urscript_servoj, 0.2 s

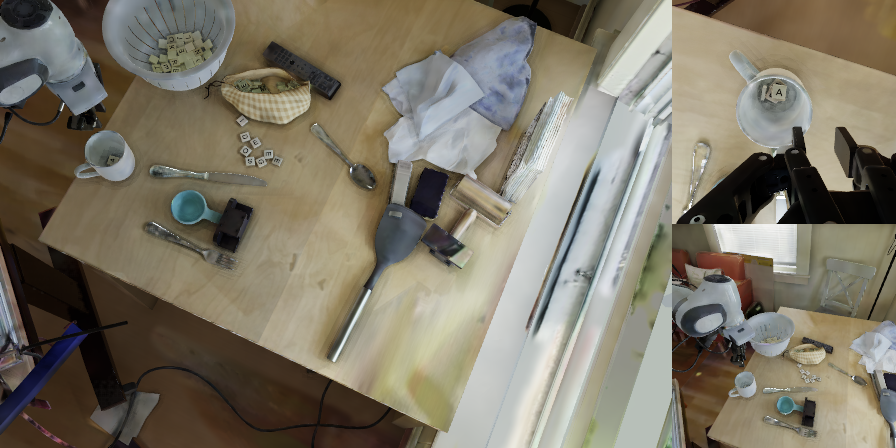R joints 22 -10 -9 -154 -4 144 48, 389 94 174, -1 -1 -100, 50 87 -1, 29. Camera 572 -611 1395, 12 26 -96, 92 -39 1
servoj([0.3772, -0.1681, -0.1496, -2.6964, -0.0630, 2.5067, 0.8303])
rq_move(170)

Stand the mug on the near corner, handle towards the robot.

halt
